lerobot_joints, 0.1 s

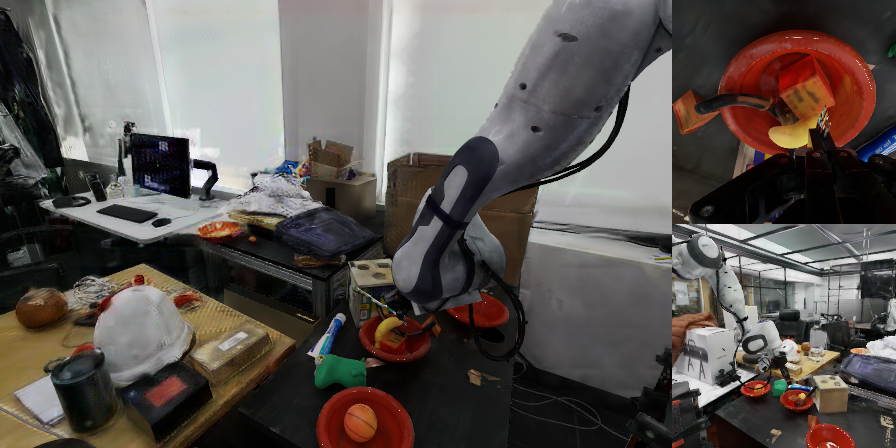R joints 32 51 -19 -115 41 180 1, 624 51 143, 30 -13 -95, 38 92 0, 3. Camera 244 584 604, 71 -61 -35, -65 -76 1
{"j1.pos": 31.8, "j2.pos": 50.9, "j3.pos": -18.8, "j4.pos": -115.3, "j5.pos": 41.4, "j6.pos": 180.2, "j7.pos": 1.0, "grip.pos": 4}

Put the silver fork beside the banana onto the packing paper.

{"j1.pos": 32.1, "j2.pos": 48.0, "j3.pos": -18.9, "j4.pos": -118.8, "j5.pos": 41.5, "j6.pos": 180.1, "j7.pos": 0.4, "grip.pos": 0}
